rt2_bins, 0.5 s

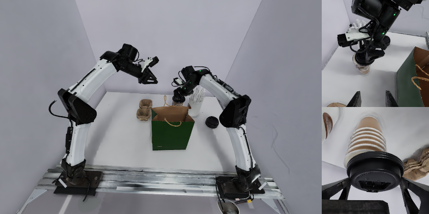R 480 -116 207, 40 29 -87, -58 82 1, 77. L 401 49 369, 18 -84 -52, -98 -22 1, 31. Camera -177 12 696, 74 0 -67, 3 -100 3

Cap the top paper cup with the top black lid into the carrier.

0 136 129 121 128 128 128 49 128 128 128 128 128 128 174
